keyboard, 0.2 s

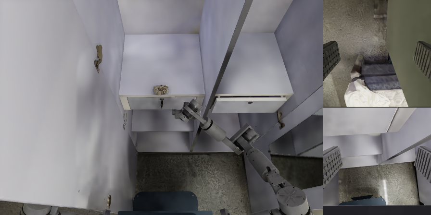R 123 1087 532, 14 86 50, 99 -10 -10, 81. L -423 1096 363, 2 100 1, 100 -2 -3, 81. Camera 1111, -1 89 46, 100 1 0

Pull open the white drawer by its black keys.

R> a53 r10 s2 i7 q2 j2
